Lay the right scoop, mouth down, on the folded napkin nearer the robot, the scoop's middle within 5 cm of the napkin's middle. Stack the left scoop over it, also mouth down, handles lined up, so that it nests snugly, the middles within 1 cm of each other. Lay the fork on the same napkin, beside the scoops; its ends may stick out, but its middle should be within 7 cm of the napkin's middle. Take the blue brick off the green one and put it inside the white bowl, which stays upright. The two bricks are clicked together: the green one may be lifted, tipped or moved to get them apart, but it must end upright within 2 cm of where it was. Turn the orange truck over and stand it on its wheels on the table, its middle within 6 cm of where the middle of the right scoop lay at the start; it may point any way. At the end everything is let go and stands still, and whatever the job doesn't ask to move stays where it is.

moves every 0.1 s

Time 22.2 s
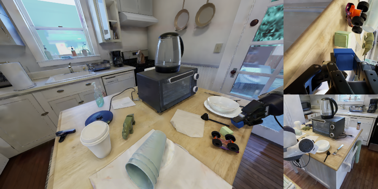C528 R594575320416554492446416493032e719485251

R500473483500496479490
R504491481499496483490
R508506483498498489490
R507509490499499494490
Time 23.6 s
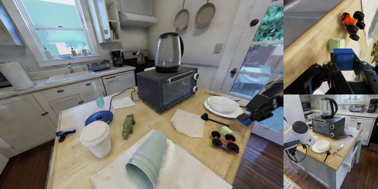C528 R595570316427568490433427491032e713467252

R505487515501509492490
R508484521501512486490
R511487523501514481490
R514492524499516478490
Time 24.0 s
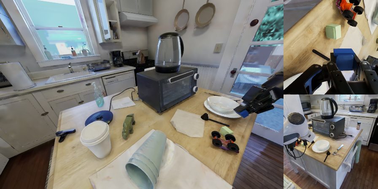C528 R596565323433574499426433500032e708459252

R515496525499517477490
R516499527498517476490
R517500529497517476490
R517501532496518476490e433447517
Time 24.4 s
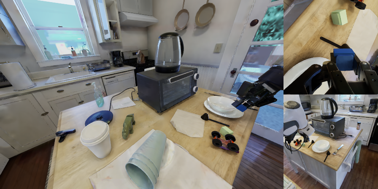C528 R599563329450587507415450515032e694443254

R516500536496518477490
R515499539495518477490
R513498540494518478490
R512498541493518478490
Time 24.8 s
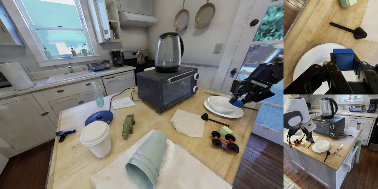C528 R604564336470595509411469533032e677432258

R511498542492518478490
R510499541492518478490
R510499541491518479490
R509504541493515482490
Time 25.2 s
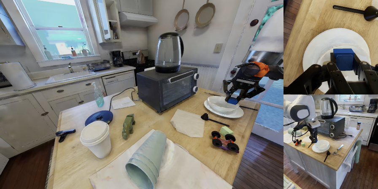C528 R608567345489599503414489551032e661427266

R507503535496510487490
R506509535496508491490
R503508525496506495490
R502522518496504497490
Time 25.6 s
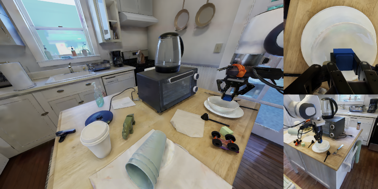C528 R611569354500600504418498558032e653428273

R498535512496502500490
R495547508495501501490
R491540505495500503490
R488533504495500503490e512524535
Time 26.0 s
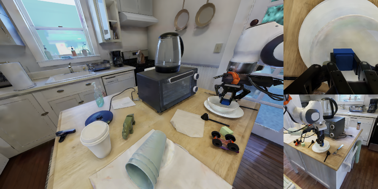C528 R613578356502600502419501559032e656433281

R488525504496500503490e507519527
R489517504
R490511504
R491508503499500501514
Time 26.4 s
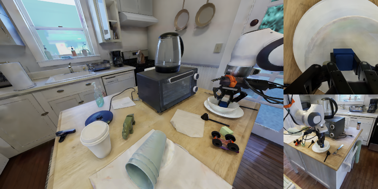C528 R612581357501600501419500559032e657435285

R492508502499500501510
R493508502498500501510
R493508501498500500510
R493507501
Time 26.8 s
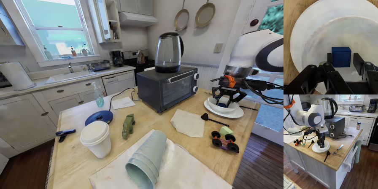C528 R611582357500600501419500559042e657436286

R495505500
R498503500
hold
R503500500
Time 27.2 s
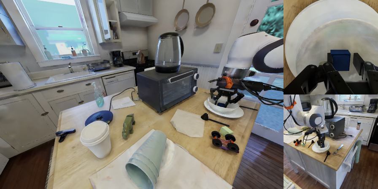C528 R610583357500600500419500559042e657438288

R502499499
R502499499
R501499499
R501476499
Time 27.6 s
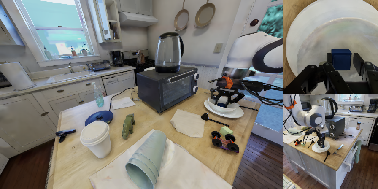C528 R610583357500600499419501559042e657437287

R500454499
R499435496500500500509
R502426491501498499509
R500433480501498497506
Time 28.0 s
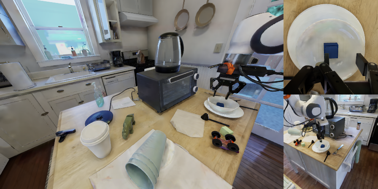C528 R606569359496600499420498560051e656432279

R502449471501498495500e395464416
R507472469501498493500e391476426
R514488478502498491500e411487445
R518494488504498491500
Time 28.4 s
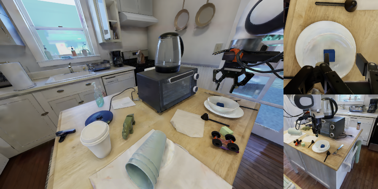C528 R602556352496600498420498559051e635423261

R518498494503499493500
R515501496501499496500
R511502497
R508502497
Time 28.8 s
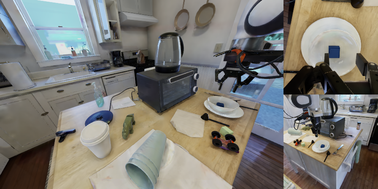C528 R604555352500600499419501559051e628423257

R507502498
R505501499
R503500500
hold
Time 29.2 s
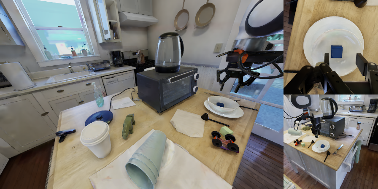C528 R606556351500600499419501559051e627423256

hold
hold
hold
hold
